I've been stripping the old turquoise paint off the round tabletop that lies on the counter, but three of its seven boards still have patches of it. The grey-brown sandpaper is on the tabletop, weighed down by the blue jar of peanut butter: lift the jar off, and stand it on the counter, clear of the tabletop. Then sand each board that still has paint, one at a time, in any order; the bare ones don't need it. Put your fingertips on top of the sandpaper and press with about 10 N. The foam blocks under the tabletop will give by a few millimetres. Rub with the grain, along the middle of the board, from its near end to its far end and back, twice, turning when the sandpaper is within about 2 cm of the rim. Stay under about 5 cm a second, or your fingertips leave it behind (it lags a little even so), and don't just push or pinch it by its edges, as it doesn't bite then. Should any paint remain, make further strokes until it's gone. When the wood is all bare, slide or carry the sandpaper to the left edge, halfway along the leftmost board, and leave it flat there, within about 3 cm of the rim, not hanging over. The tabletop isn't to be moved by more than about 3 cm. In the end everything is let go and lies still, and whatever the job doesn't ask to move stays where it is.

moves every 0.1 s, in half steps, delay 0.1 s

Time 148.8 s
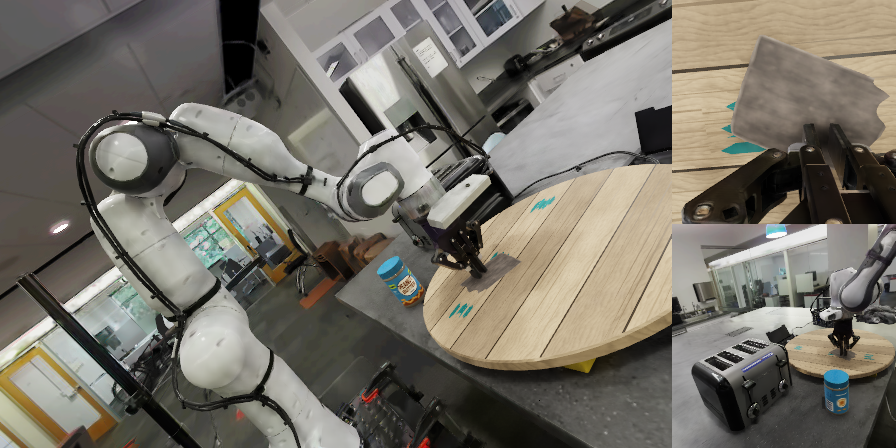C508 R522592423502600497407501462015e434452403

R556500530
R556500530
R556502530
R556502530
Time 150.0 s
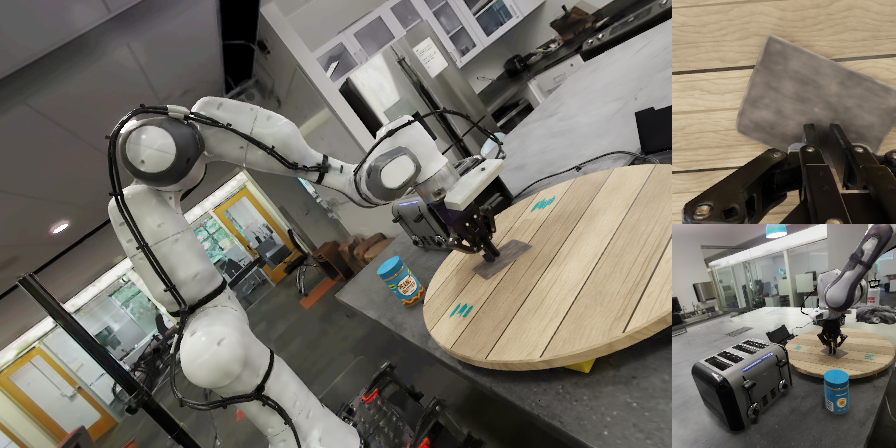C508 R533592428501600497408500461015e442455407

R534502520
R531502517
R528500516
R528500516
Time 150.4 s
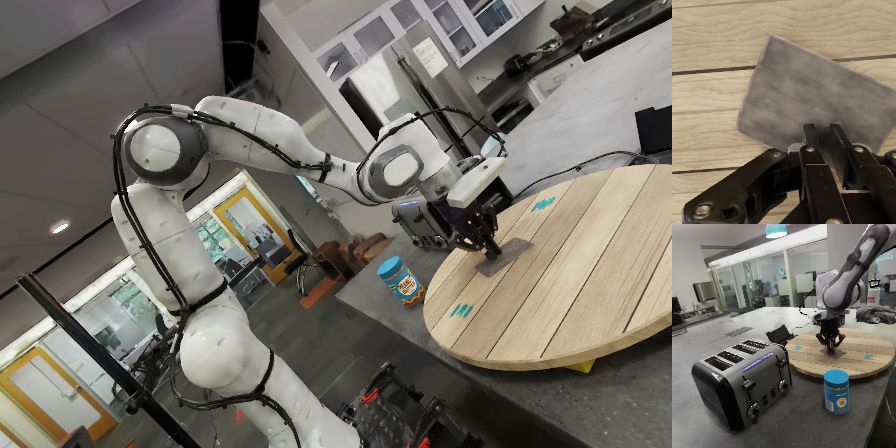C508 R535592429501600497408500461015e443456407

R528500516
R526500517
R525500516
R525500516
R525500516
R525500516
R525500516
R525500516
R525500516
R534500520
R542500524
R551502528
R555502531500500500500
R556502530
R556502530
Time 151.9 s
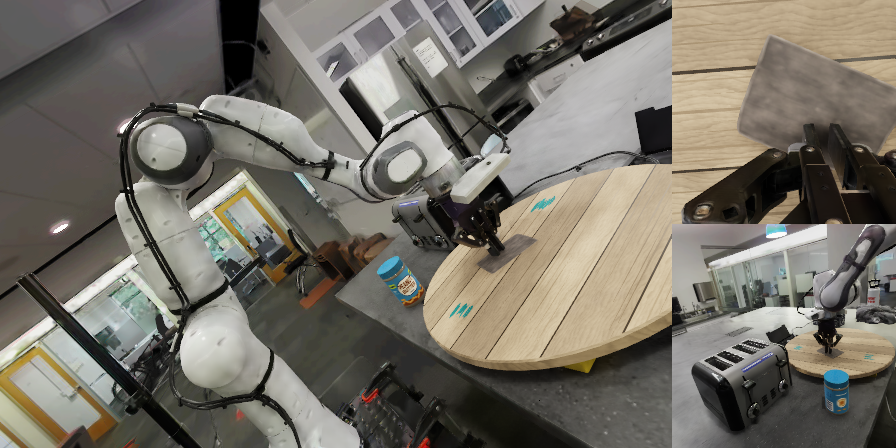C508 R538592430502600497408501461015e445457408

R556502530
R557502532
R557502532
R557502532
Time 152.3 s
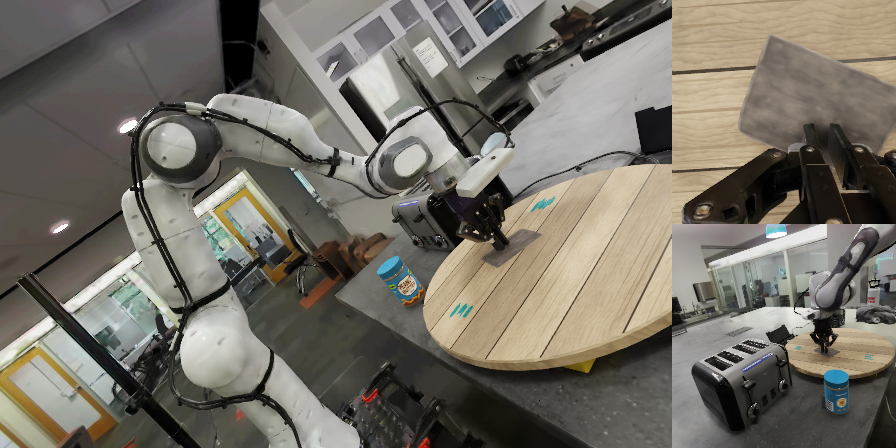C508 R542592433502600497408501460015e448459409

R557502532
R557502532
R556502533
R556502533
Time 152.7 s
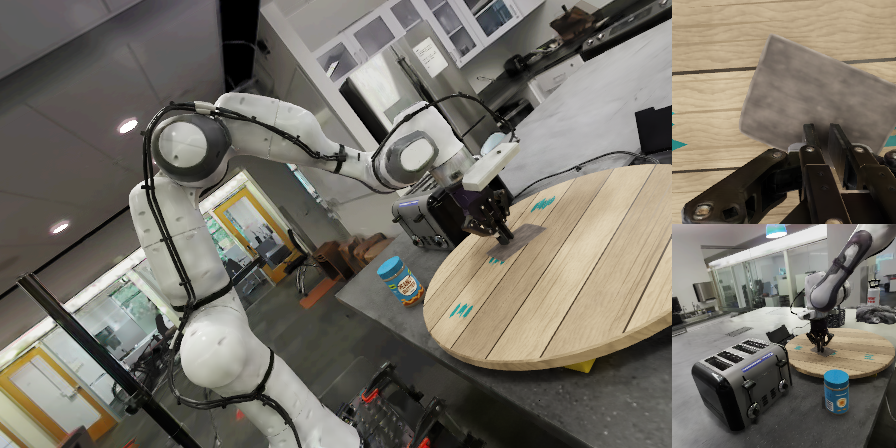C508 R547592435502600497408501460015e451461410

R556502533
R555502531
R556502533
R556502533
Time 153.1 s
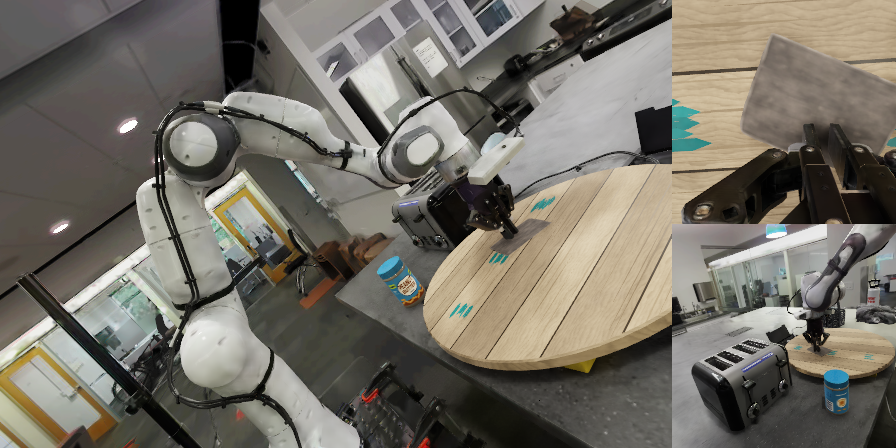C508 R550592437502600497408501460015e453462411

R556502533
R556502533
R555502531
R555502531
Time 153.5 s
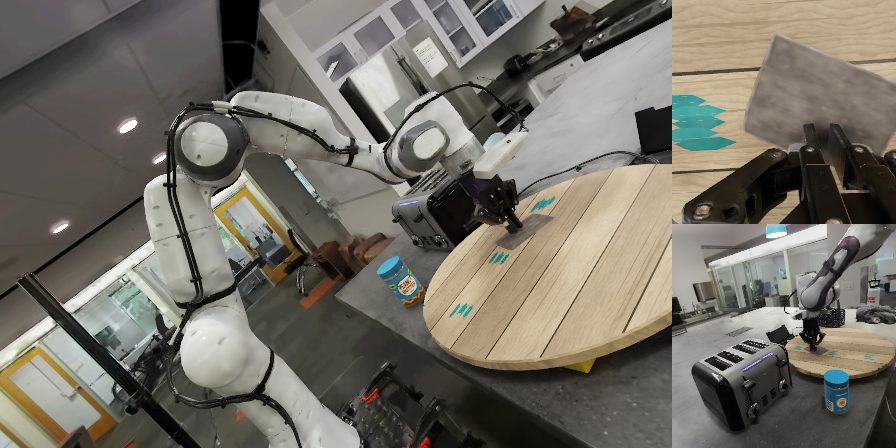C508 R554592439502600497408501460015e456465412

R555502531
R556502533
R556502533
R556502533
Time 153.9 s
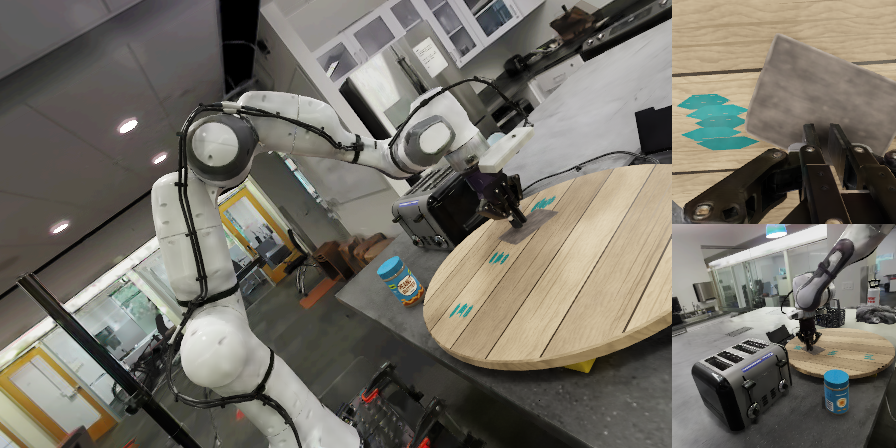C508 R559592441502600497408501460015e459467414

R553502532
R556502533
R556502533
R555502531
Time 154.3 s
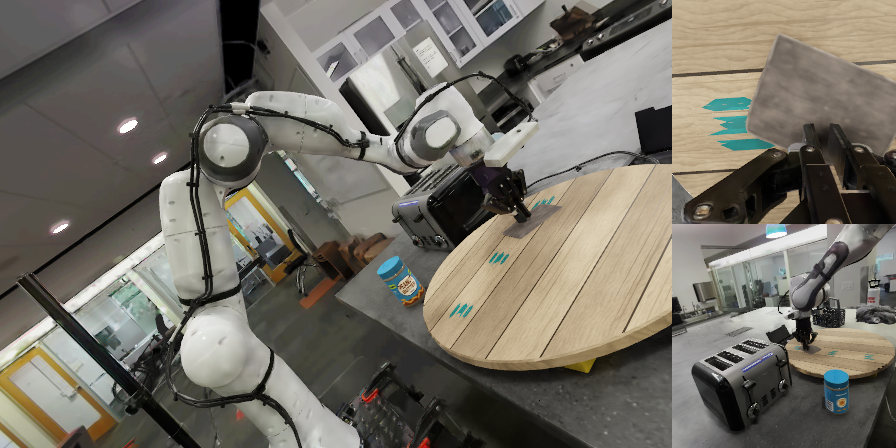C508 R563592443502600497408501460015e461470415

R553502532
R553502532
R553502532
R553502532
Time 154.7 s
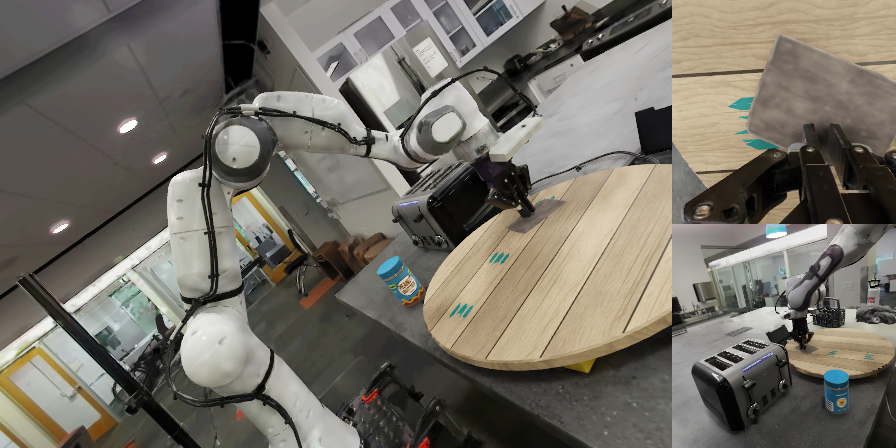C508 R568592446502600497408501460015e464473416

R553502532
R553502532
R553502532
R549504529
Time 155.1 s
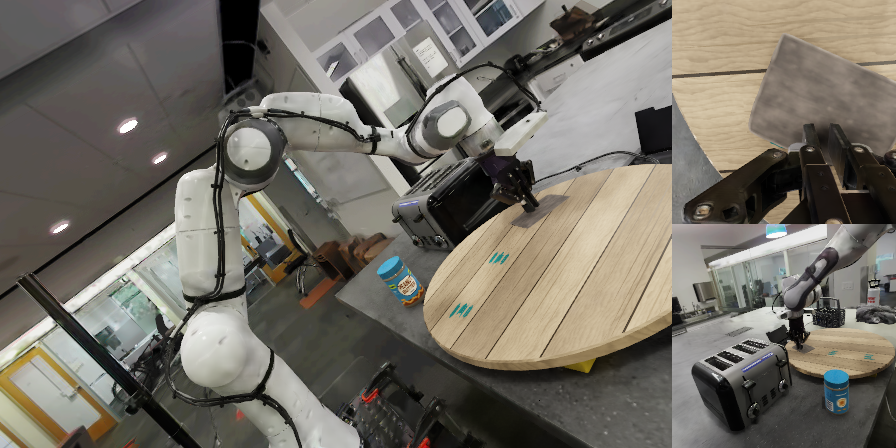C508 R571592448502600497408500460015e467476417

R545504527
R543504526
R540502525
R540502525
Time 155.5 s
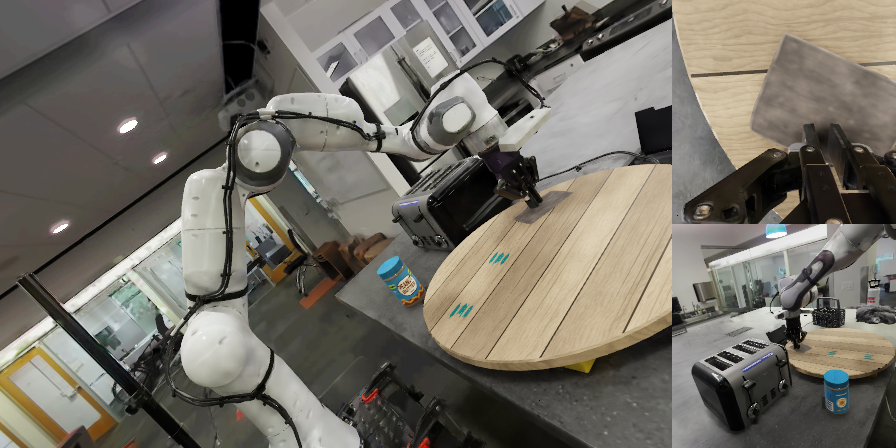C508 R575592449502600497408500460015e469479418

R536502523
R531504522
R526504517
R523502517
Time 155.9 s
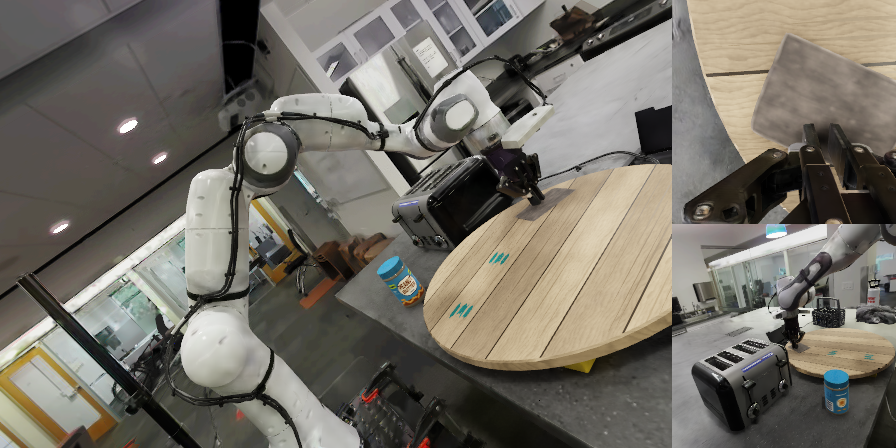C508 R577592450502600497408500460015e470481419

R521502516
R520502514
R520502514
R520502514
R518502515
R518502515
R518502515
R518502515
R518502515
R518502515
R518502515
R503504505498502501500
R486504496
R475506489497502502500
R462506482495502503500
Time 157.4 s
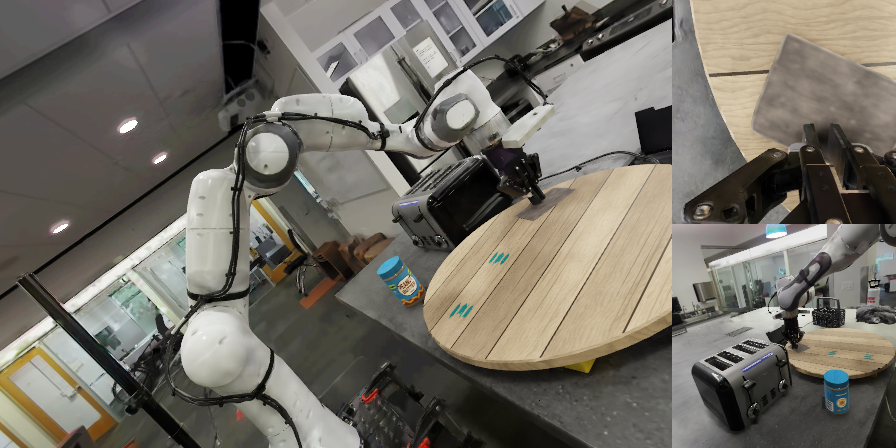C508 R577592451502600497408501460015e470481419

R454506476496502505500
R445506472496502505500
R443506468496502505500
R439506466496502505500
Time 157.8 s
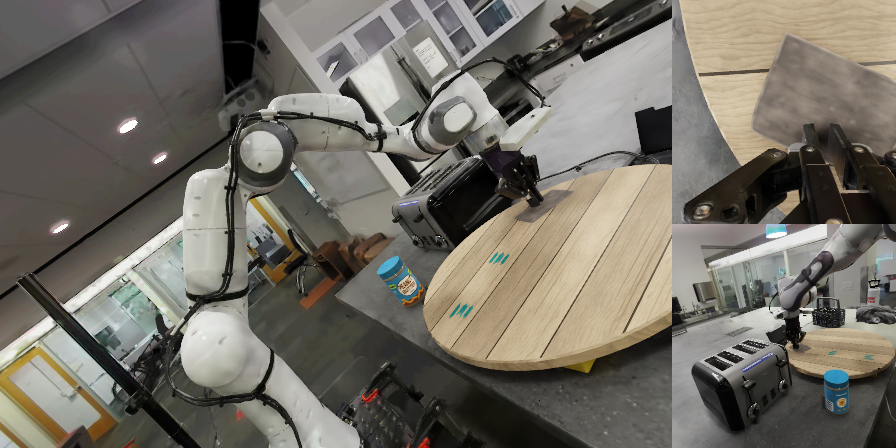C508 R575592450502600497408501460015e469479418

R440506463494502506500
R440506463494502506500
R441506462494502506500
R443506461496502505500
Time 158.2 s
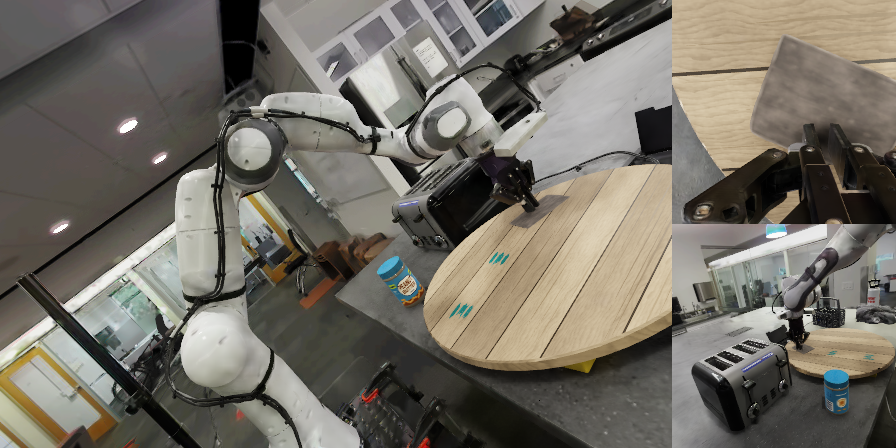C508 R570592447502600497408501460015e466475417

R443506461496502505500
R445506460496502505500
R443506461494502506500
R443506461494502506500
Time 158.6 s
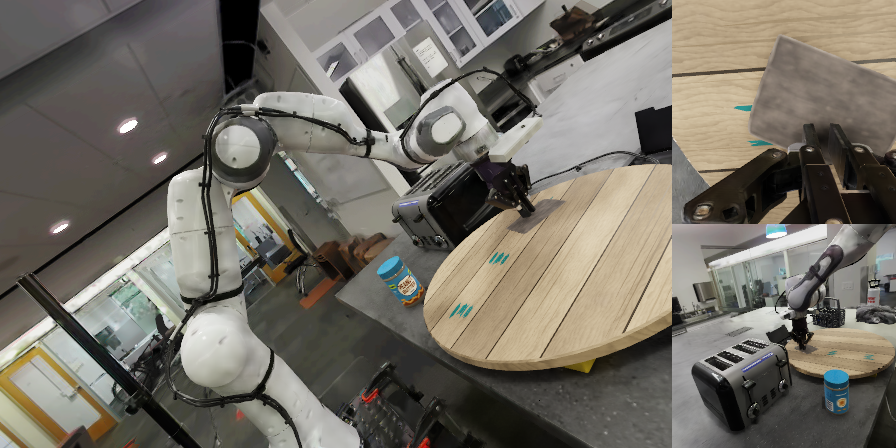C508 R566592445502600497408501461015e463472416

R444506463496500505500
R444506463496500505500
R447504464496500505500
R446506462494500506500
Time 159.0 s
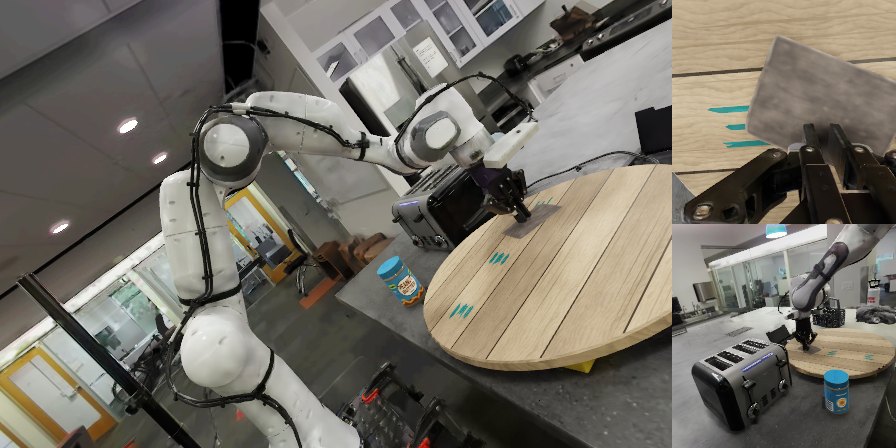C508 R562592443502600497408501461015e461469415

R446506462496500505500
R447506464496500505500
R446506462496500505500
R446506462496498505500
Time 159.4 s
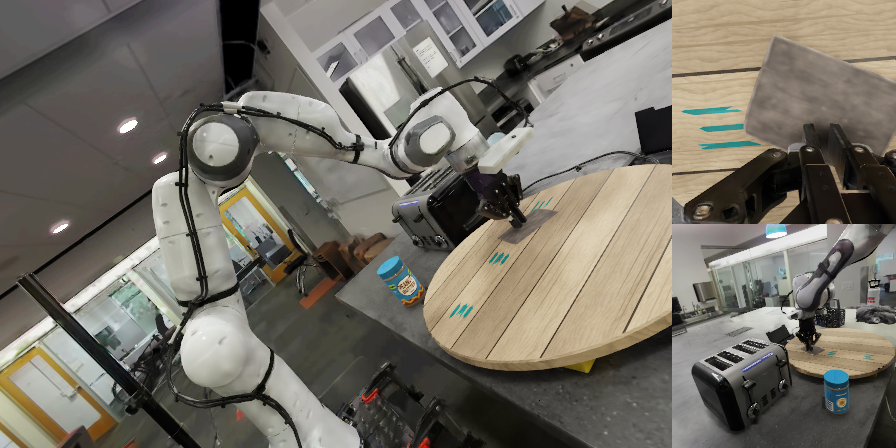C508 R558592441502600498408501462015e458467414

R447506464494498506500
R447506464494498506500
R449506463496498505500
R446506462496498505500
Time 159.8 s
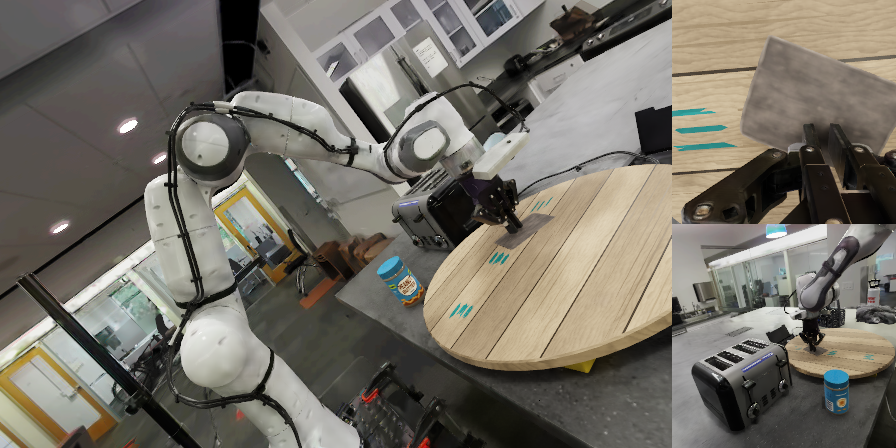C508 R553592439502600497408501462015e455464412

R446506462496498505500
R446506462496498505500
R449506463495498503500
R449506463495496503500
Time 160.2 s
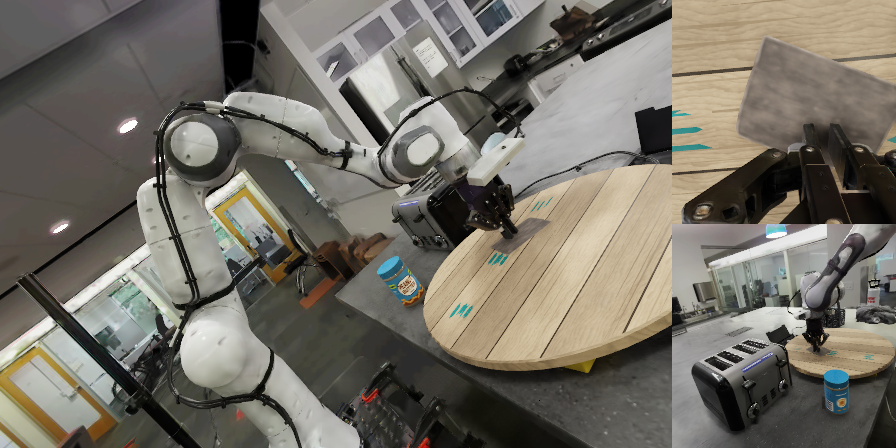C508 R549592437502600498407501462015e452462411

R449506463494496506500
R449506463496498505500
R449506463496498505500
R449506463496498505500
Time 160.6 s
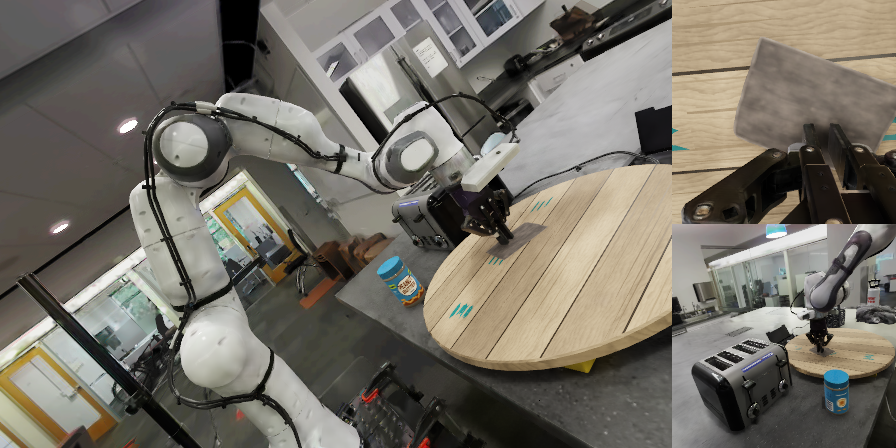C508 R545592434502600497407501462015e449460410

R448506461496496505500
R449506463496496505500
R448506461496496505500
R449506463496496505500
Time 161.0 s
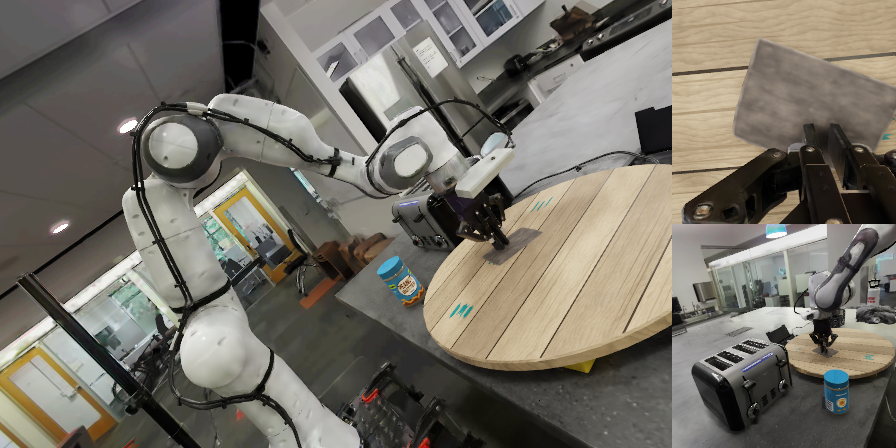C508 R540592432502600497407501463015e447458409

R456506468496496505500
R459506468496496505500
R461506469496496505500
R461506469496496505500
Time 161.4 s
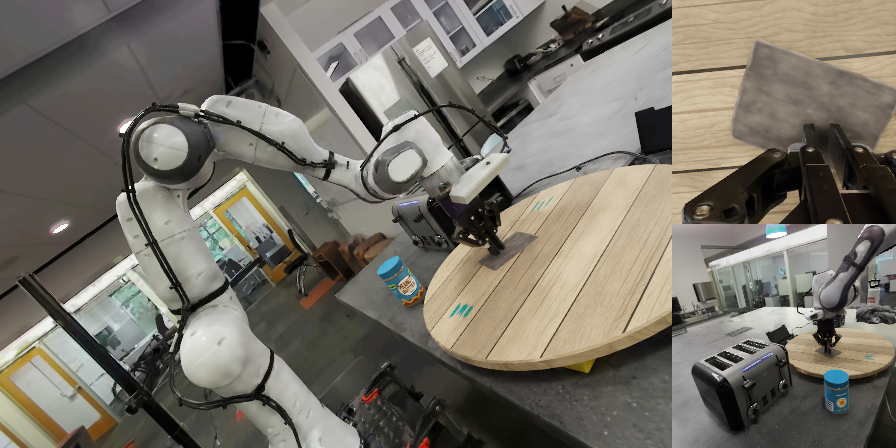C508 R537592431502600497407501463015e444457408

R473506474496496505500
R484506479496496505500
R493506483496496505500
R493506483496496505500
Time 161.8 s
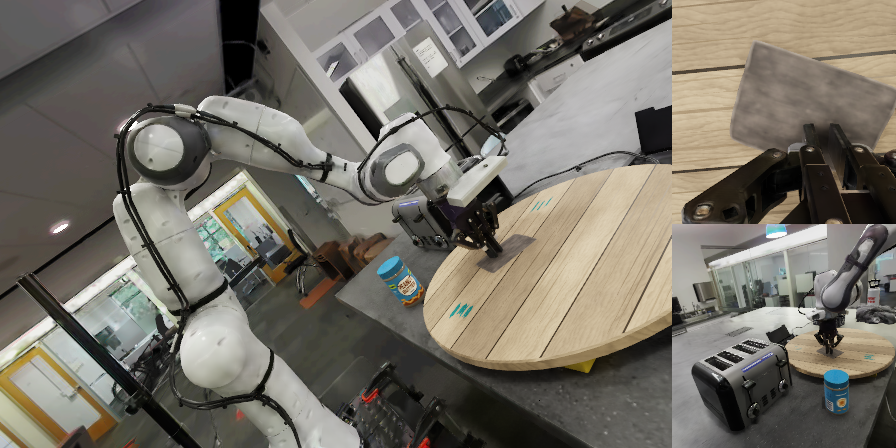C508 R536592430502600497407501463015e443456407

R493506483496496505500
R493506483496496505500
R493506483496496505500
R493506483496496505500
R493506483496496505500
R493506483496496505500
R493506483496496505500
R493506483496496505500
R493506483496496505500
R493506483496496505500
R493506483496496505500
R493506483496496505500
R493506483496496505500
R483506478494496506500
R472506472494496506500
R462508466492496507500
R453508462492496507500
R449508460493498508500
R447508459495498507500
R445506460495498507500
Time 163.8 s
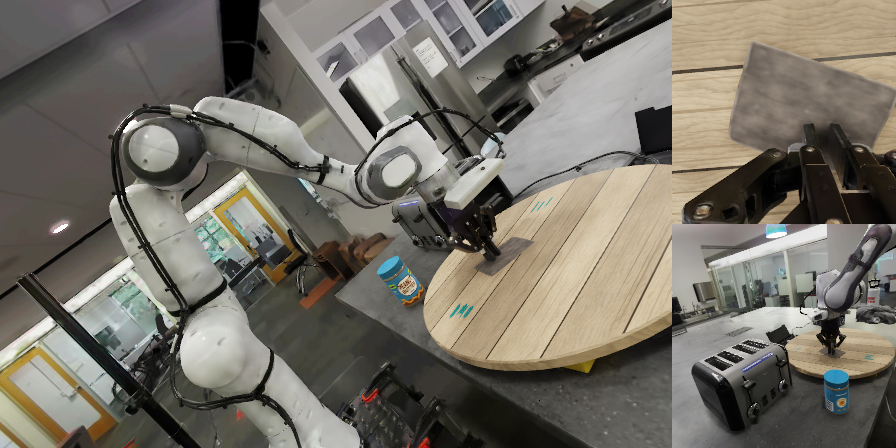C508 R533592428502600496407500462015e441455407

R444508458495498507500
R444508458494498506500
R447508459494498506500
R448508461496498505500
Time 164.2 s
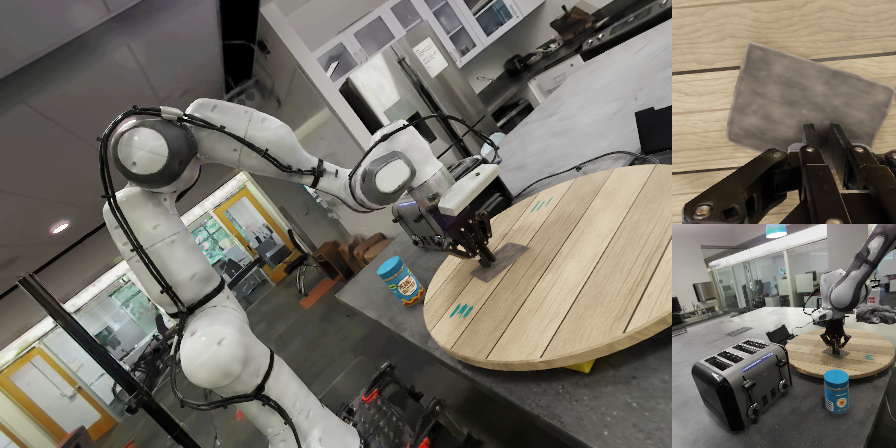C508 R528592426501600496407500462015e438454405

R448508461496498505500
R449508460496498505500
R449508460496498505500
R450506462497498506500
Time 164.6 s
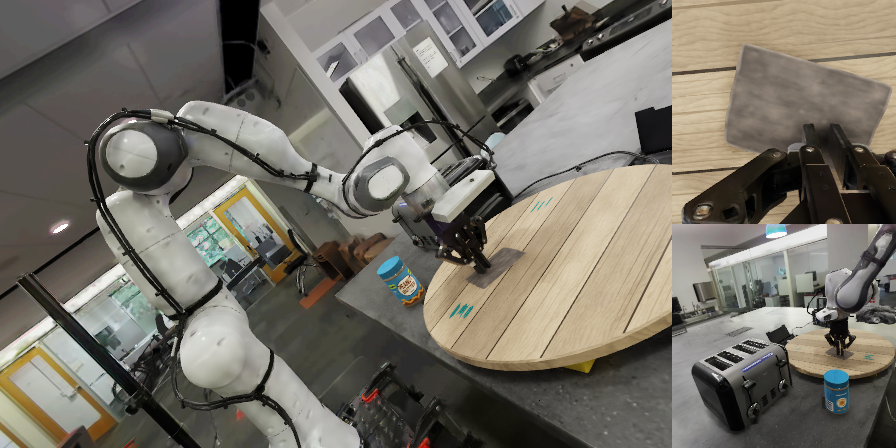C508 R524592424502600496407500462015e435452404

R450506462497498506500
R449506463497496506500
R451504463496496505500
R449506463496496505500
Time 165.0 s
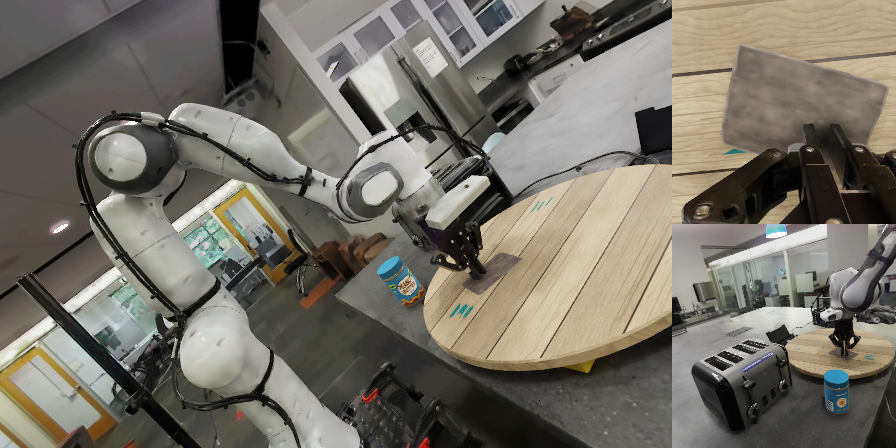C508 R520592421501600496407500463015e432451403

R449508463496496505500
R450508462496496505500
R454504464496496505500
R450506462497496506500
